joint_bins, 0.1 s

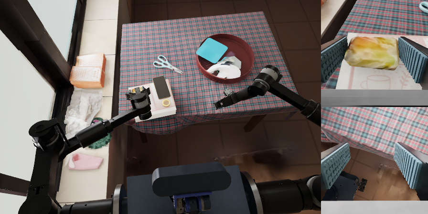R joints 0 29 -106 81 72 26, 474 -280 166, 32 11 -94, 34 -94 0, 59. L joints -159 -81 67 -20 -68 94, 649 152 83, 75 13 -64, 18 -98 0, 65. Camera -24 59 1212, 44 -2 -90, -10 -99 -2

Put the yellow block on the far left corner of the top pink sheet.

128 128 128 128 128 128 182 128 128 128 128 128 128 238
